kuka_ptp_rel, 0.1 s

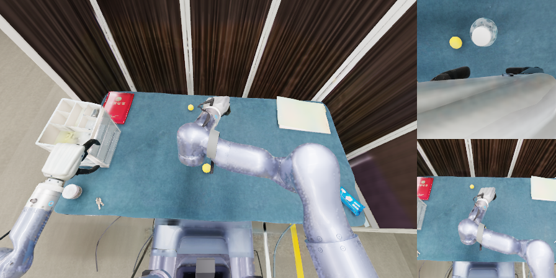R joints 100 -96 51 -63 34 86 -108, 508 -1 262, -1 3 -100, 100 -8 -1, 53, tips -3 89 121, -14 132 142, -18 79 85, -37 77 79, -49 76 65. L joints -10 -55 -3 -106 84 83 16, 334 400 243, 44 -44 -78, 88 5 47, 68, tips 16 81 129, 29 138 144, 28 79 84, 40 80 69, 58 77 63. Camera 150 15 794, 46 0 -89, 8 -100 4

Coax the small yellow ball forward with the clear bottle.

R: PTP_REL {A1 -3.06, A2 2.13, A3 -0.18, A4 -4.12, A5 -0.25, A6 -0.78, A7 -0.02}
R: GRIP(59.7)
L: PTP_REL {A1 -1.57, A2 1.02, A3 -0.34, A4 -2.20, A5 -1.09, A6 -1.39, A7 2.45}
L: GRIP(58.4)
